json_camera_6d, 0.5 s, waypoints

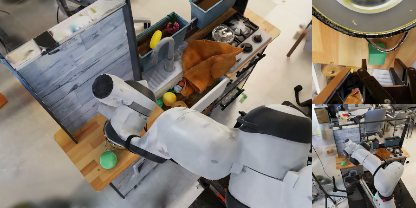R -65 -5 1013, 23 13 96, -80 -54 27, 53. Camera 944, 0 -45 -89
{"arm": {"position": [-0.065, -0.005, 1.013], "rotation": [-0.553, 0.833, 0.026, -0.799, -0.539, 0.265], "gripper": 0.053}}

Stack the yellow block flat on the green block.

{"arm": {"position": [-0.119, 0.053, 0.887], "rotation": [-0.130, 0.911, -0.392, -0.991, -0.105, 0.084], "gripper": 0.053}}
